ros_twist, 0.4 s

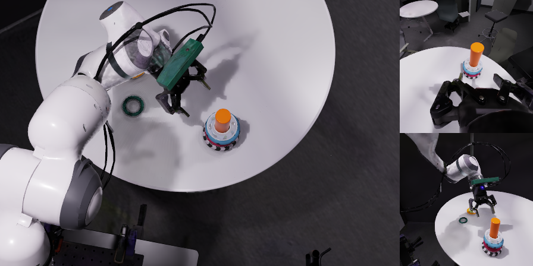R 557 -252 160, -31 -64 -70, -90 44 0, 88. Camera 134 -333 1497, 25 4 -97, 17 -99 0

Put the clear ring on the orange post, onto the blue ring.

twist: {linear: {x: 0.000, y: 0.000, z: -0.001}, angular: {x: 0.00, y: 0.00, z: 0.00}}
gripper: {position: 0.088}
